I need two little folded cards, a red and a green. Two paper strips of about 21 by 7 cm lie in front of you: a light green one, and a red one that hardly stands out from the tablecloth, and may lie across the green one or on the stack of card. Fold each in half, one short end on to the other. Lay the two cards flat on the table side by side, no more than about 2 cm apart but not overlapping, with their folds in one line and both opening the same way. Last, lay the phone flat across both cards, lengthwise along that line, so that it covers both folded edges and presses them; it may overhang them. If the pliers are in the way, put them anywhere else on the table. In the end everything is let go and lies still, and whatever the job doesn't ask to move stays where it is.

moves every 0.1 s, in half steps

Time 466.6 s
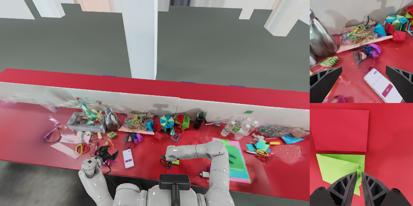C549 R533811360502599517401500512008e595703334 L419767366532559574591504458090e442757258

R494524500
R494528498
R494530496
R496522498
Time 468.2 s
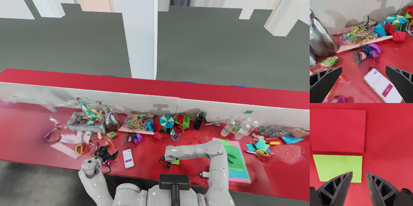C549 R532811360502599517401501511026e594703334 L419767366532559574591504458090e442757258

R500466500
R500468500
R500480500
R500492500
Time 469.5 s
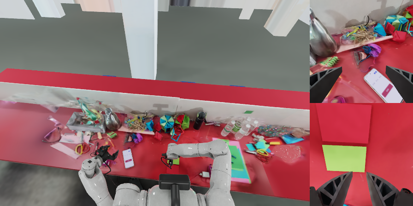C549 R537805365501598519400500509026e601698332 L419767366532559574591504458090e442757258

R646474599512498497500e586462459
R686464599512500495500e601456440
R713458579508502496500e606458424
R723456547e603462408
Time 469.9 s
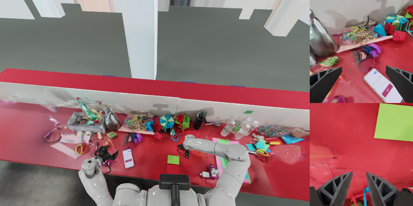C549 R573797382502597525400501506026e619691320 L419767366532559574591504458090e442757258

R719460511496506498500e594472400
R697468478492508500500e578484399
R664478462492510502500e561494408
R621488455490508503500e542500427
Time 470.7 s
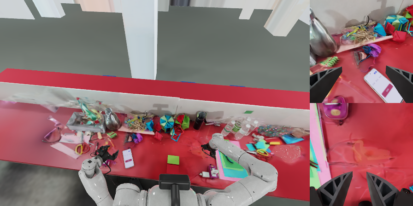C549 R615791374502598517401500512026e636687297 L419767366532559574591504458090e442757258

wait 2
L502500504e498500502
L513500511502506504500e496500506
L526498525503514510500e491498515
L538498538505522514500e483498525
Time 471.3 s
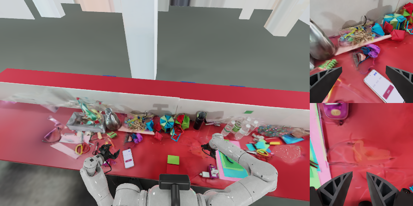C549 R615791374502598517401500511026e636687297 L422767369534559573588508453090e441757260

L551496549507528518500e480496533
L564498556507532522500e476494538
L574496560510538525500e473492544
L582498559510542527500e471488548
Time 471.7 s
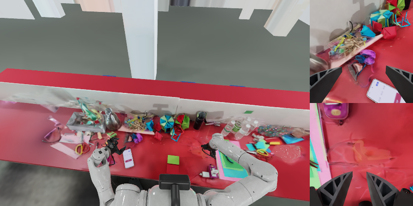C549 R615791374502598517401500511026e636687297 L436767380541561567571525434090e436755268

L586500557512546531500e469486550
L591504553512550535500e467482552
L591512545512552539500e465478554
L588518537513554541500e465474552
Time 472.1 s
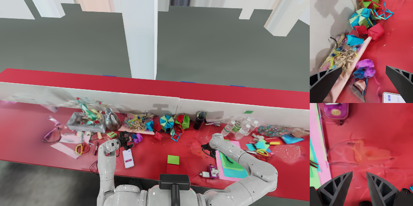C549 R615791374502598517401500511026e636687297 L454769389547567557534545418090e430751278

L584526527513554541500e465468552
L573534516513556543500e465464550
L560544504509556544500e465460548
L544552495507556544500e465458546
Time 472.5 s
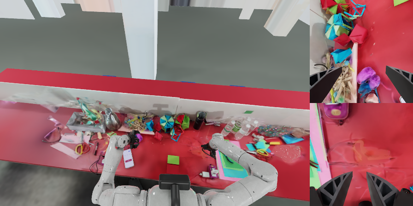C549 R615791374502598517401500511026e636687297 L468777391546578543485555418090e423745287

L525558486505556544500e464454540
L507564476503554544500e466454536
L488568469499550542500e468452530
L470570464494548540500e470452526
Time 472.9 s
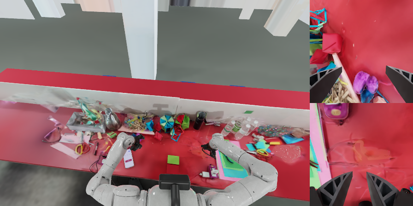C549 R615791374502598517401500511026e636687297 L470791385535590528440544433090e417736293

L452568461494546538500e471454522
L439562458492540537500e473454516
L429558452488536535500e475458512
L425550452488532531500e479460509
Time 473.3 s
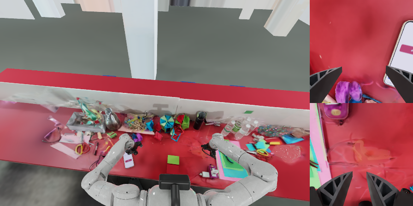C549 R615791374502598517401500511026e636687297 L458804375517598513415522453090e412727297

L423544457488528527500e480464505
L425536456487524523500e484468503
L432526462489518519500e486472501
L442520469491514515500e488478501
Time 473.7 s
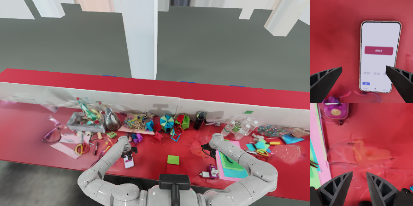C549 R615791374502598517401500511026e636687297 L445811366504600503406505466090e408722297

L457514477493510510500e492484500
L475506487494504506500e496492500
L488502497e498496502
hold
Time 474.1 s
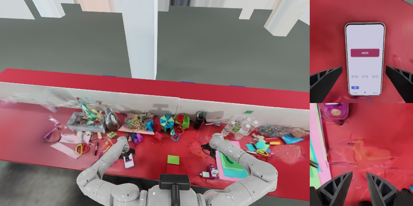C549 R615791374502598517401500511026e636687297 L440813364500600500405500469090e408720297

hold
hold
hold
L500506498
L498510498
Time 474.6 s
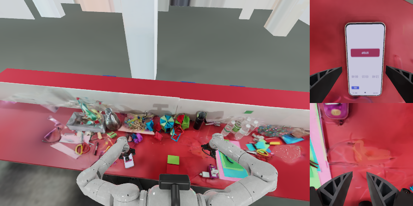C549 R615791374502598517401500511026e636687297 L440813364501600500405501469090e408720297

L498514498
L498516496
L500514496
L500512496
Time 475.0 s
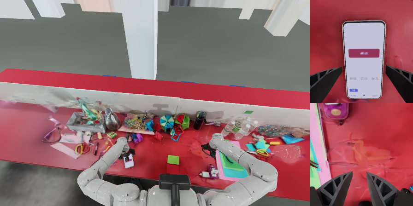C549 R615791374502598517401500511026e636687297 L440815364500600500405500469090e408721297

L500512496500498500500
L500512496
L500512496
L502512498
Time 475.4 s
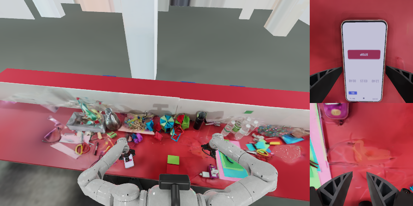C549 R615791374502598517401500511026e636687297 L440817364501600500405501468090e408721297

L500512498
L500512498
L500512496
L502512496
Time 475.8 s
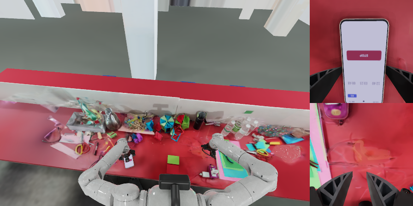C549 R615791374502598517401500511026e636687297 L439819364501600500405501468090e409722297

L502514496
L502510498
L500506498e498494506
Le498492504
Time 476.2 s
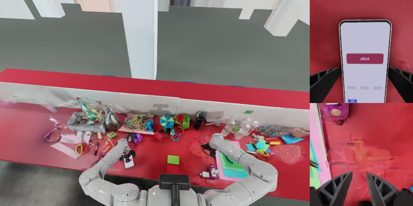C549 R615791374502598517401500511026e636687297 L440821363501600500405501468090e409722298

L496498502
hold
hold
hold
L500500500500500500478
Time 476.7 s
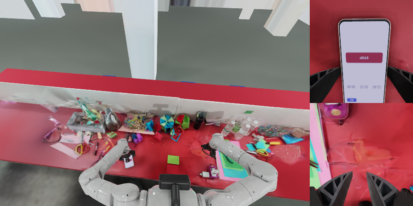C549 R615791374502598517401500511026e636687297 L440821364500600500405500468086e409722298

L500500500500500500478
L500500500500500500486
L500500500500500500489
L500500500500500500489
L500500500500500500489
L500488500
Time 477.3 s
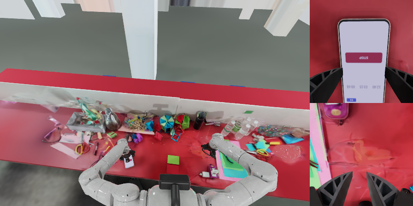C549 R615791374502598517401500511026e636687297 L440820363500600500405500468079e409721298

L500476500
L500468502
L500466506
L500466506
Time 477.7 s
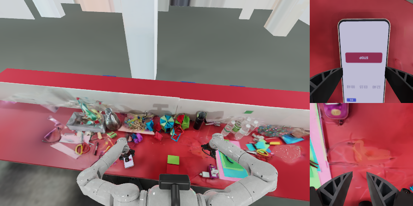C549 R615791374502598517401500511026e636687297 L440815363500600499405500468079e407719297

L500468506
L500480506
L500490504
L500496502
